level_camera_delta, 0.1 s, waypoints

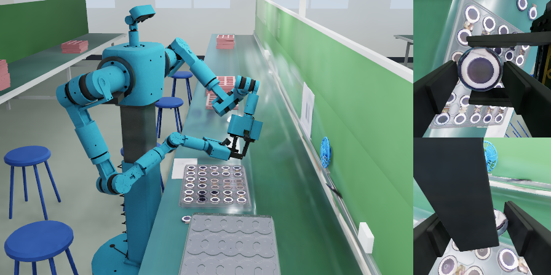R 137 722 1765, 90 35 28, 30 0 -95, 48. L 141 713 1770, -25 92 -30, -90 -34 -28, 48. Camera 900, 0 34 94, 100 0 0

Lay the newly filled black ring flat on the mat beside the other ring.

R500500500501501500495 L500500501500500500498
